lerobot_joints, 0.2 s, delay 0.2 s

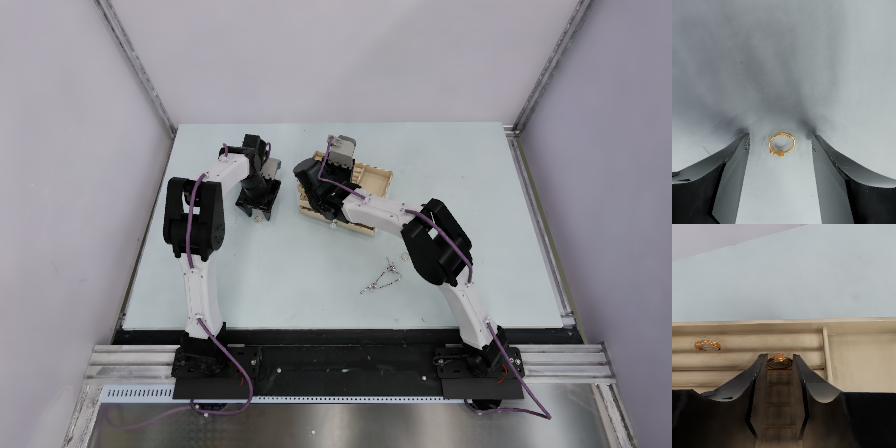R joints 47 128 99 -8 64 35, 471 -2 138, 90 -35 -27, -36 -93 -1, 20. L joints -8 125 93 -48 1 8, 414 247 15, 17 -4 -98, -28 -96 -1, 50. Camera -181 14 952, 51 1 -86, 0 -100 -1
{"right_j1.pos": 47.3, "right_j2.pos": 128.1, "right_j3.pos": 99.1, "right_j4.pos": -8.2, "right_j5.pos": 63.7, "right_j6.pos": 35.1, "right_grip.pos": 23, "left_j1.pos": -8.2, "left_j2.pos": 125.4, "left_j3.pos": 93.4, "left_j4.pos": -48.5, "left_j5.pos": 0.9, "left_j6.pos": 7.8, "left_grip.pos": 58}

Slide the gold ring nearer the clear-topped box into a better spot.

{"right_j1.pos": 47.0, "right_j2.pos": 128.3, "right_j3.pos": 99.9, "right_j4.pos": -10.8, "right_j5.pos": 60.8, "right_j6.pos": 36.5, "right_grip.pos": 11, "left_j1.pos": -8.2, "left_j2.pos": 125.7, "left_j3.pos": 92.8, "left_j4.pos": -49.1, "left_j5.pos": 0.8, "left_j6.pos": 8.9, "left_grip.pos": 58}
